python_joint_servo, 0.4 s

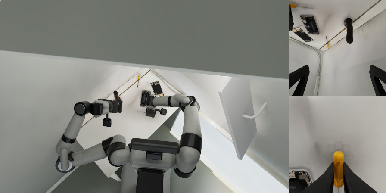R joints -78 2 -106 -78 -113 -49 7, 364 15 31, 9 -4 -100, -99 11 -9, 13. L joints 48 78 110 -140 23 -67 -91, 274 247 319, 54 -4 -84, 1 100 -4, 89. Camera -149 34 1245, 47 3 -88, 10 -99 2
right.servo_j([-1.366, 0.030, -1.856, -1.364, -1.965, -0.860, 0.124])
right.gripper.move(0.013)
left.servo_j([0.844, 1.367, 1.914, -2.439, 0.408, -1.177, -1.585])
left.gripper.move(0.089)

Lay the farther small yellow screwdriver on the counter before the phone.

right.servo_j([-1.362, 0.025, -1.858, -1.362, -1.970, -0.854, 0.132])
right.gripper.move(0.000)
